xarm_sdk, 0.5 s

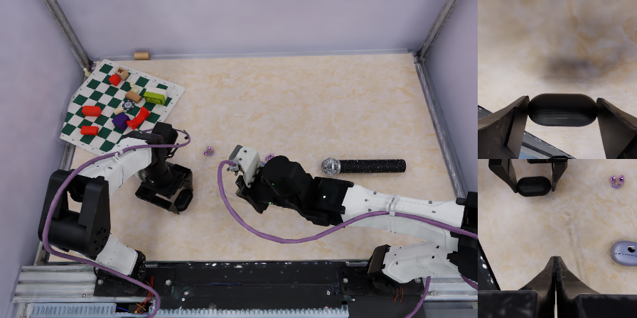R 178 37 164, 40 76 -51, 88 -48 -3, 0. L 213 203 37, -8 -3 -100, 90 -43 -6, 69. Camera -156 10 960, 47 3 -88, 0 -100 -4
right.set_servo_cartesian([177.6, 37.2, 164.3, -176.5, -59.4, 58.4])
right.set_gripper_position(0)
left.set_servo_cartesian([213.5, 203.1, 37.0, -176.8, 3.6, 64.7])
left.set_gripper_position(672)

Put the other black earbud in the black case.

left.set_servo_cartesian([230.4, 206.2, 17.6, -179.8, 0.2, 65.3])
left.set_gripper_position(271)
